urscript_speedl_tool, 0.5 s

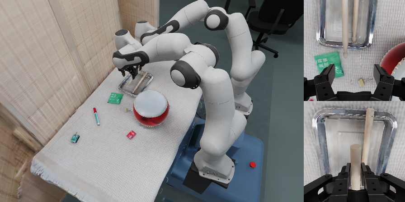R -91 968 1088, -10 97 -23, 91 -1 -42, 15. L -146 884 913, 2 100 6, 91 0 -40, 60. Camera 1092, 0 78 62, 100 -1 0

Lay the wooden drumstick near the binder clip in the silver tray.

speedl(in_tool([0.079, -0.058, 0.075, 0.02, -0.07, 0.06]), a=5) # right
rq_move(254) # right
speedl(in_tool([-0.066, 0.003, -0.094, 0.01, -0.09, -0.02]), a=5) # left
rq_move(74) # left
